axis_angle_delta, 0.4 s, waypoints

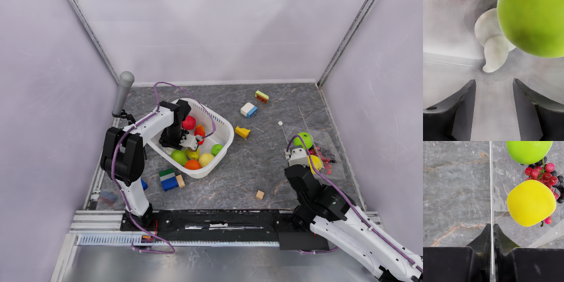R 172 -290 122, 82 -15 -55, 9 -92 38, 2. L 332 244 71, 0 18 -98, -95 31 5, 41. Camera -112 15 853, 50 3 -87, 1 -100 -3

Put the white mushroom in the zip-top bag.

right position: 0.0 0.0 0.0; gripper: 0.0
left position: -0.1 0.1 -2.6; rotation: -0.09 -0.11 -0.99 1.9; gripper: 4.1
